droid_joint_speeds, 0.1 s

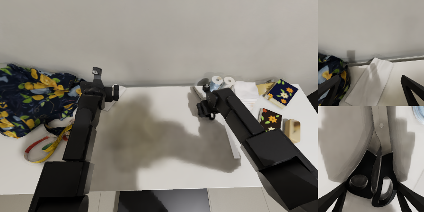R joints -19 15 23 -68 -21 0 75, 544 -208 16, 9 3 -100, 26 -97 0, 79. L joints 6 -10 0 87 -1 0 -35, 613 277 140, 85 10 -51, 0 -98 -18, 99. Torso joints 14. Base. Camera 220 25 642, 50 1 -87, 1 -100 -1

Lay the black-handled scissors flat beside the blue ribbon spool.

[0.00, 0.00, 0.00, 0.00, 0.00, -0.01, 0.00, 0.06, 0.05, -0.02, 0.00, -0.18, 0.13, -0.20, -0.28, 0.44, 0.000, 0.000, 0.000, 0.00]
